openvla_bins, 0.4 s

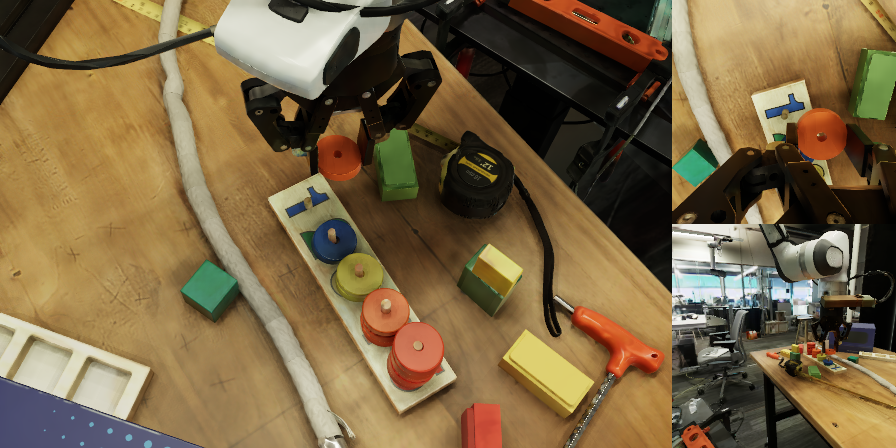R 2 -56 569, -3 47 88, 97 -19 13, 35. Camera 560, 2 -47 -88

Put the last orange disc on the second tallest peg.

144 165 109 129 116 104 55
